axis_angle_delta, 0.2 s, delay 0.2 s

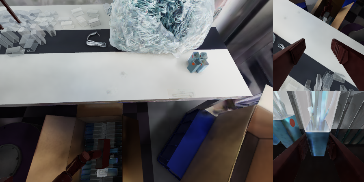R 442 -433 251, 20 -17 -97, 65 76 0, 29. L 545 105 911, -7 -50 -86, -99 15 0, 53. Camera 622 -505 1169, 28 30 -91, 73 -68 0

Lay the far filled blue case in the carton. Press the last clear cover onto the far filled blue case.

right position: -0.4 0.1 -1.1; rotation: 0.45 0.86 -0.24 0.5; gripper: 0.0
left position: 0.0 0.0 0.0
